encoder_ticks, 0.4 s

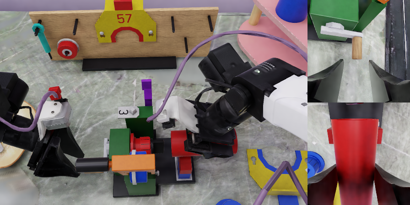R joints 30 93 71 -55 -22 -60, 258 -113 112, -1 42 -91, 100 4 1, 57. L joints -5 90 56 -64 61 78, 210 157 118, -14 -87 -47, -94 -3 33, 46. Camera 5 -10 706, 51 1 -86, 1 -100 -1
2391,3105,2852,1418,1800,1368,57,1993,3067,2680,1314,2744,2931,46

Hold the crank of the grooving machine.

2380,3081,2837,1444,1784,1385,45,1993,3067,2680,1314,2744,2931,46
